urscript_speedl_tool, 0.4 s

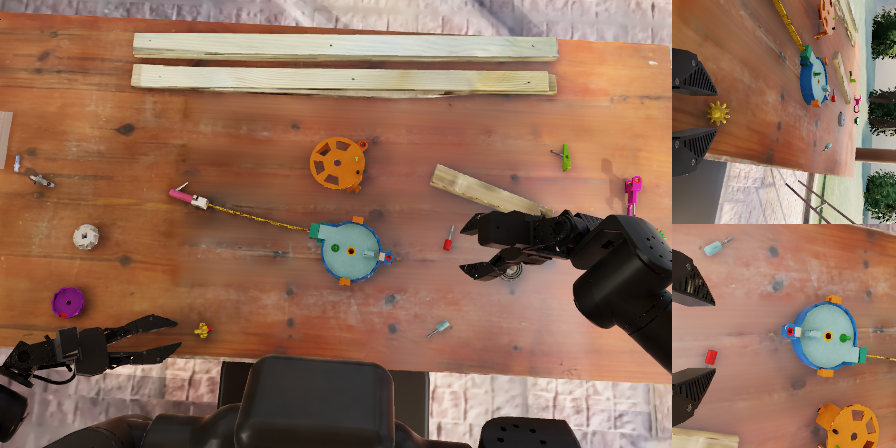R 241 993 181, -42 91 3, 7 0 100, 59. L -313 1077 30, 86 45 22, 25 0 -97, 32. Camera 1122, 0 97 23, 100 0 0

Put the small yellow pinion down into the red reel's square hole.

speedl(in_tool([0.000, 0.000, 0.000, 0.00, 0.00, 0.00]), a=5) # right
rq_move(112) # right
speedl(in_tool([0.001, 0.002, 0.047, 0.01, 0.00, 0.00]), a=5) # left
rq_move(180) # left
